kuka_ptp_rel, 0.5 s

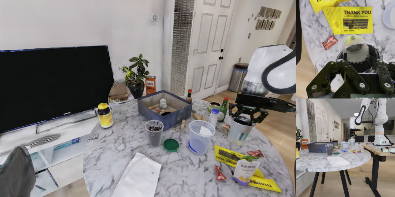R joints -2 -2 -14 -160 -1 159 62, 365 -103 149, -1 0 -100, 98 22 -1, 53. Camera 334 529 529, 65 -61 -45, -70 -72 -3

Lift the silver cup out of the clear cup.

PTP_REL {A1 0.13, A2 4.52, A3 0.83, A4 0.54, A5 4.28, A6 3.84, A7 -3.08}
GRIP(53.6)
